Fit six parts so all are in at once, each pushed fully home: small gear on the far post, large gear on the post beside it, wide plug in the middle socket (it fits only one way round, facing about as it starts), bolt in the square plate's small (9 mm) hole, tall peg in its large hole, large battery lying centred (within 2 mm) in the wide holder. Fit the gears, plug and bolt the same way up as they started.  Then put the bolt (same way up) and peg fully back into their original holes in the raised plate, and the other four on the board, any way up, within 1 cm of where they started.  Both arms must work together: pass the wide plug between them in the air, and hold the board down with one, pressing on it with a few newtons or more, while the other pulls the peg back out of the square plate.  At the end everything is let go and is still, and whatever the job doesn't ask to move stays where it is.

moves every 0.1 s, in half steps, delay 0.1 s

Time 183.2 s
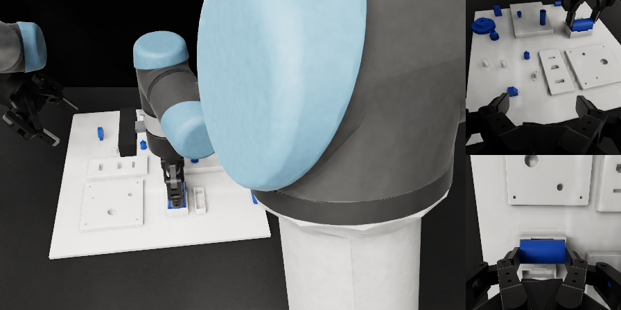C545 R472667388500600500486500599054 L418657419570571491487500401085

R497482503
R497482503
R497482503
R497482503
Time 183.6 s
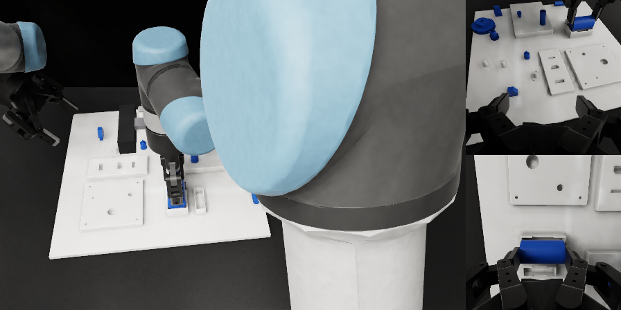C545 R472665388500600500486500599054 L418657419570571491487500401085

R496476506
R494472507
R494460507
R495450504
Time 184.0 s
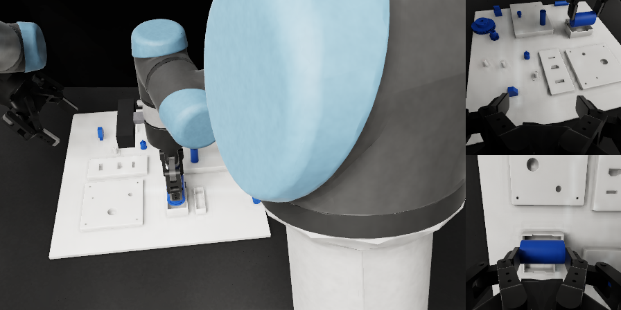C545 R472662388500600500486500599054 L418657419570571491487500401085

R504448505
R514456507
R511472506
R504484505
